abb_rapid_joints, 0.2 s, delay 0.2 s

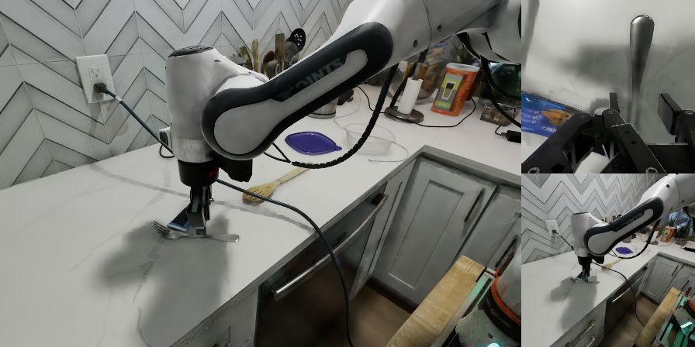R joints 11 20 31 -105 -13 124 -6, 492 399 40, -2 0 -100, -79 61 1, 38. Camera 59 606 464, 65 -54 -53, -61 -79 5
MoveAbsJ [11.1,20.5,30.9,-104.9,-13.4,124.1,-5.6], vmax, fine, tool0;
g_MoveTo 38.3;

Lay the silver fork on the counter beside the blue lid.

MoveAbsJ [11.6,21.3,30.6,-106.6,-14.6,127.1,-3.7], vmax, fine, tool0;
g_MoveTo 37.6;
